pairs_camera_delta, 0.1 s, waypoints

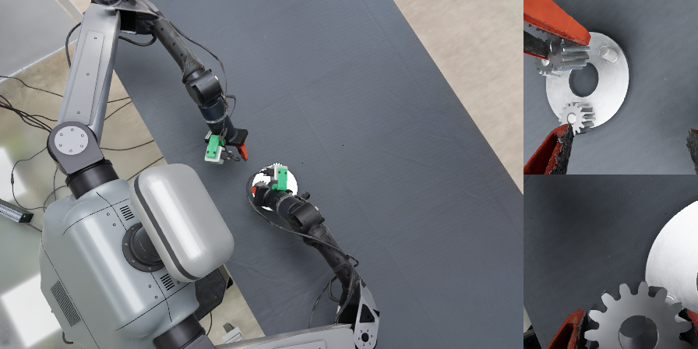R -2 45 1135, -45 -28 85, 87 10 49, 42. L -71 -53 1095, 27 64 72, -90 -11 43, 56. Camera 1231, 0 -11 -99

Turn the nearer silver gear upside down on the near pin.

R: position x=-5 y=+5 z=+8 rotation rx=+3.7 ry=+7.3 rz=-5.6 grip=-42 | L: position x=+0 y=-9 z=+4 rotation rx=-3.9 ry=-7.6 rz=-4.3 grip=-1
